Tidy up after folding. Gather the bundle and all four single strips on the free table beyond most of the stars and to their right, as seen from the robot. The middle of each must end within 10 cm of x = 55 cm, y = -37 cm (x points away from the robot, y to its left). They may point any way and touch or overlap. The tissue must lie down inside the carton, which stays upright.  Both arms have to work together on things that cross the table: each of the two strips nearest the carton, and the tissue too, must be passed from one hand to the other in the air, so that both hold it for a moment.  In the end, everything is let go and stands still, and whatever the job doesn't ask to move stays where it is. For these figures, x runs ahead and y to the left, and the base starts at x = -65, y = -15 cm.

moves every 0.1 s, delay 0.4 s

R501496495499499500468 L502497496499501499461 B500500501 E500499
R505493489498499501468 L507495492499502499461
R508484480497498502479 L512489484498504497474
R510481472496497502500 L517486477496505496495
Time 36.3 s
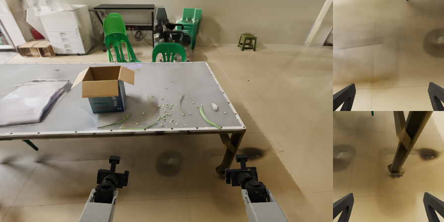C539 R586680365509559580599486499089e577653213 L438684364489562578599517500089e448653212 E500538

R513479468495498502500 L518483472495506495500
R513479468495498501500 L518481472496506495500
R511478469495497502500 L519480473496507495500
R510478469496496502500 L518481472495507496500
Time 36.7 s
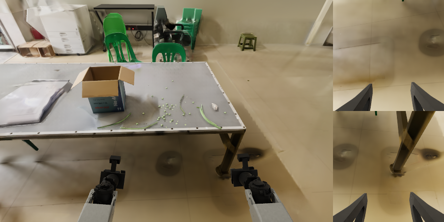C539 R586675361505561579599488503055e579653210 L441680361494563577599514497048e447653210 E500538

R513478469496497501500 L518481472496506496500
R512479469495497501500 L518481473496506495500
R514477466494496501500e611455481 L520482472495507495500e407472493
R514473460492495502500e617443481 L518480468494509496500e389463498
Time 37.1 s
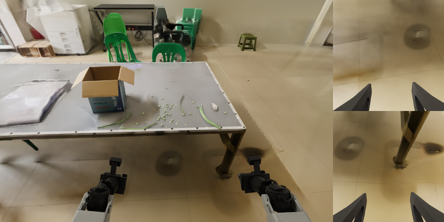C539 R589666350499566575599492508056e588651202 L448672351505567574599506488049e444652203 E500538

R514467453491494502500e616435478 L518475461493510495500e389457499
R514464448490493502500e612429476 L524470455492511494500e396454500
R512467449490493502500e600430478 L528469450491512493500e403452500
R510469453491493502500e588433480 L533469446490513492500e412451500
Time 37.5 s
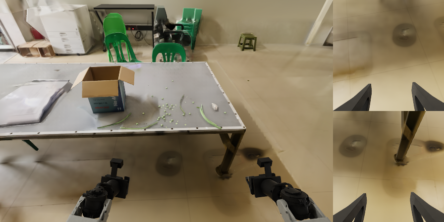C539 R593660343496567574599495510056e604646197 L454665344514568572598499482049e433649199 E500538

R507476462493494501500e574440486 L532467445490513493500e421452500
R505482472494496500500e561448493 L531467446490513493500e430454501
R502489482496497499500e548456499 L531468447491512493500e441458501
R502494490498498499500e537465503 L528469451492511493500e451462501
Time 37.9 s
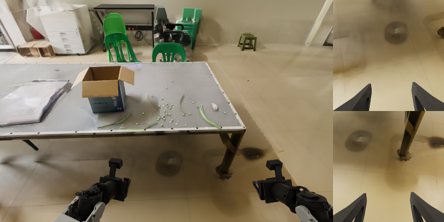C539 R594654335491570571599498515056e624635193 L458658338522570568597493476049e413642199 E500538

R503497496e526474505 L525472456493510494500e462468501
R504499498 L520478464495509496500
R501501498 L517481471496507496500
Re517481507 L518483471495507495500e481482503
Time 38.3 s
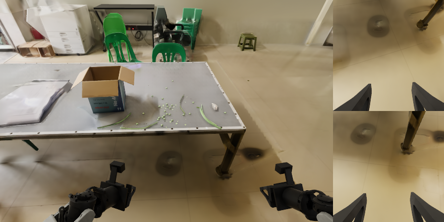C539 R596649327488574567598500518056e640621190 L467647324536572559592481466049e395631200 E500538

Re523475510 L517483472495506496500e477477507
R503499499e524472511 L513483476497506498500
R503498501 L509489483498504498500
L510492486497503497500e481478510
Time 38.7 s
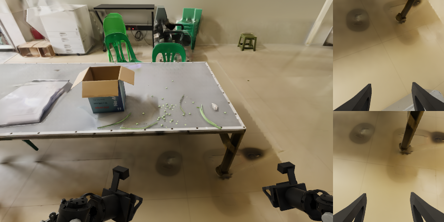C539 R597648327488573567598500518056e647614192 L476637311549572549586471458049e386622200 E500538

Re519475512 L508493487497503498500e475471515
Re524469515 L505494487498503500500e473467517
R502499500e523469515 L503493491499503500500
R502500500 L503496493
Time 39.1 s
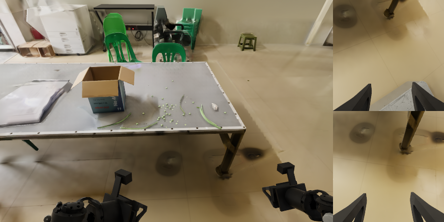C539 R597648327488574566598499519056e653608194 L481631303555571544582465454049e379616202 E500538

L504498493e484477513
R498502499e512482509 L505498493499502499500e480470517
Re514479511 L502498493e479466518
R502499500 L499496496499502501500
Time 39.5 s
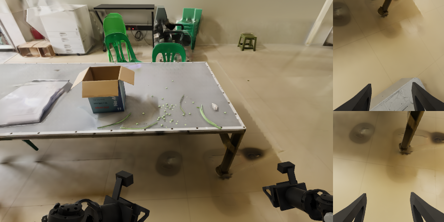C539 R598648327489573567598498519056e659600198 L483628299558571540579463452049e371605207 E500538

R502498501 L501497496
L502500495e494488507
Re505492505 L501502496e494489506
Re505492505 L499502498
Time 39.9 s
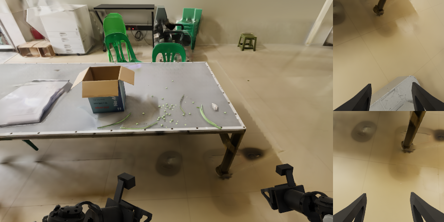C539 R596649326487574566598500519056e661597199 L485626297560571538578461450049e367599210 E500538

L499502500
L500502499
L500502499
hold
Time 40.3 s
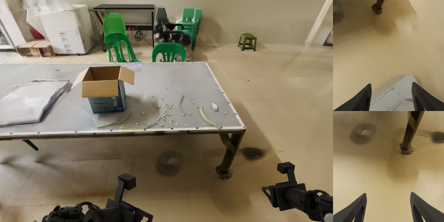C539 R597648327488573567598499519056e662596200 L485626296560571537577461450049e365595212 E500538

hold
hold
hold
B505500500
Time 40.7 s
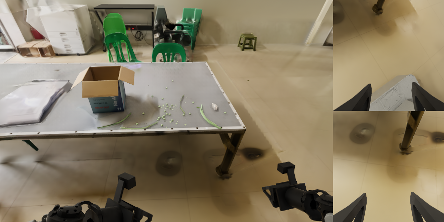C539 R597648327488574567598499519056e662594201 L485626296560571537577461450049e365595213 E500538

B510501500
B515501500
B519502500
B520502500
B520502500
B520502500
B520503500
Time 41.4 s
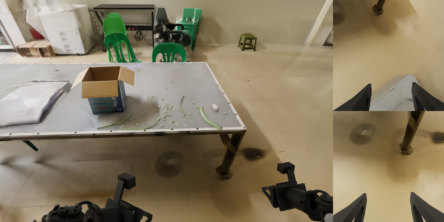C539 R598654326488574567598499519056e664600200 L486632295560571537577461450049e366601211 E500538

B520503500
B520503500
B520503500
B520503500
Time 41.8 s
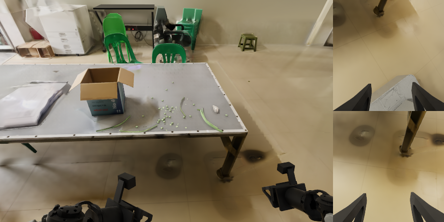C539 R599651329488574567598499519056e664597202 L487629297560571537577461450049e367598214 E500538

B520503500
B520503500
B520503500
B520503500
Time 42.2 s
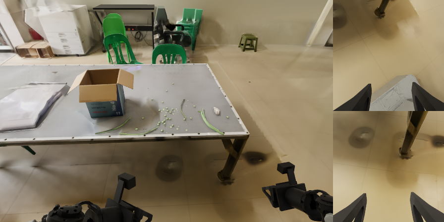C539 R596652332487574566598499520056e663598206 L485629299560571538578461451049e366599214 E500538

B520503500
B520502500
B520502500
B520502500
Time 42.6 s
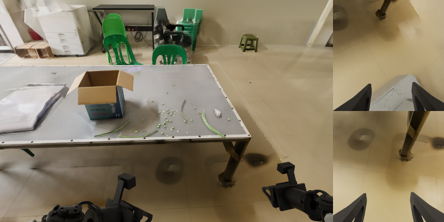C539 R598651325489574567599499517056e662597197 L486629295561571536576461449049e364598214 E500538

B520503500
B520503500
B520503500
B520503500
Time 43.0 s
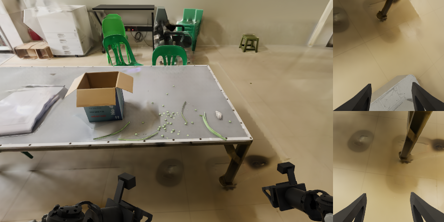C539 R600649322489574567598499518056e664596195 L488627293560571536577461449049e367596210 E500538

B520503500
B520503500
B520503500
B520503500
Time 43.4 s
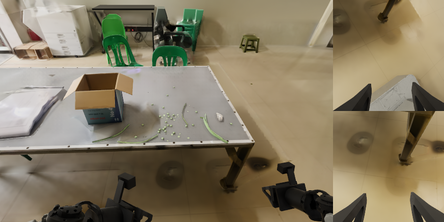C539 R597651326488574567598499519056e663597200 L486628295560571537577461450049e365598211 E500538

B520503500
B520503500
B520503500
B520502500
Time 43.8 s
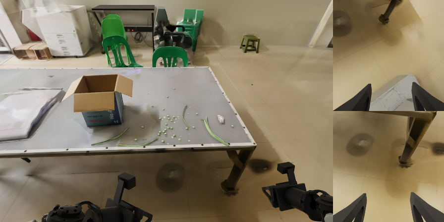C539 R598651323488574567598499519056e664597197 L487628292560571537577461450049e366598209 E500538

B520502500
B520502500
B520503500
B520503500
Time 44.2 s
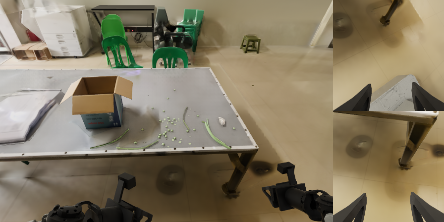C538 R598650326488574567598499518056e663596200 L486627296560571537577461450049e365597213 E500538

B520503500
B520503500
B520503500
B520503500
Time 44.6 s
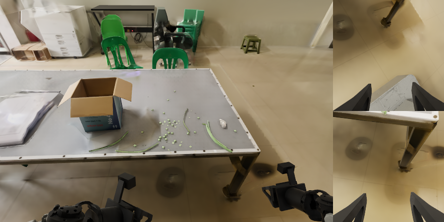C539 R598651328488574567598499518056e663598201 L486629297560571537577461450049e366598214 E500538

B520503500
B520503500
B520503500
B520503500
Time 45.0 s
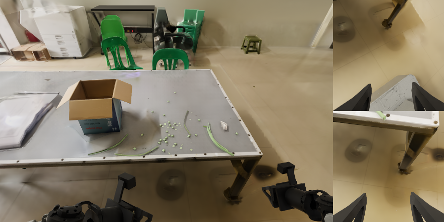C539 R600649327488574567598499518056e665595201 L488627297560571537577461450049e367596214 E500538

B520503500
B520502500
B520502500
B520502500
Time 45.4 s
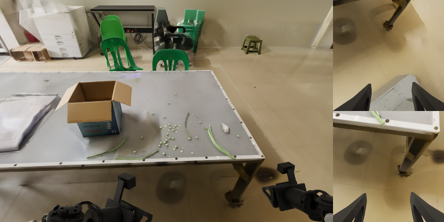C539 R599654331488574567598499519056e666600205 L488631299560571537577461450049e368601215 E500538

B520503500
B520503500
B520503500
B520503500
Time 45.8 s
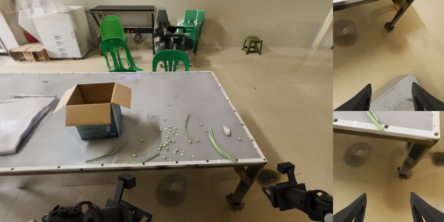C538 R599647328487574567598499520056e666593203 L488624296560571538578461451049e368594211 E500538

B520503500
B520503500
B520503500
B520503500
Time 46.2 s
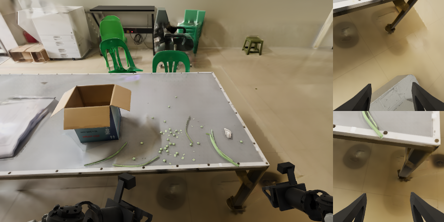C539 R597652324489574567599499517056e661599197 L485630295561571536576461449049e364599213 E500538

B520503500
B520503500
B520503500
B520502500
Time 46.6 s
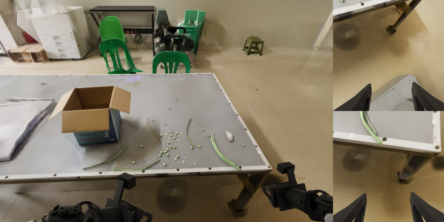C539 R596650328488574567598499518056e661597201 L485628297560571537577461450049e364597214 E500538

B520502500
B520502500
B520503500
B520503500
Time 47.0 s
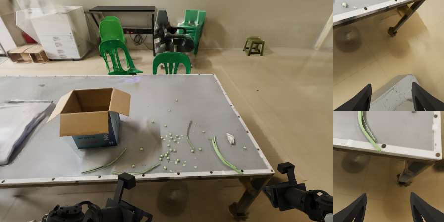C538 R595650328488574567598499518056e660596202 L483628298560571537577461450049e363597214 E500538

B521503500
B521503500
B520503500
B520503500
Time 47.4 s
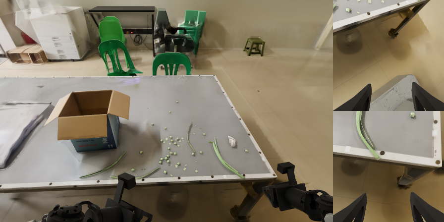C539 R599654331488574567598499519056e665600205 L488631300560571537577461450049e367601217 E500538

B520503500
B520503500
B520503500
B520503500
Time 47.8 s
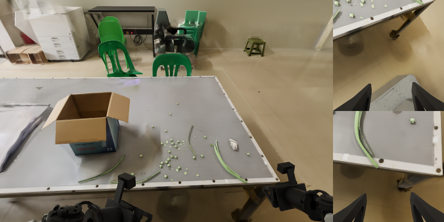C538 R597652327488574567598499519056e663598200 L485630296560571537577461450049e365599212 E500538

B520503500
B520502500
B520502500
B520502500
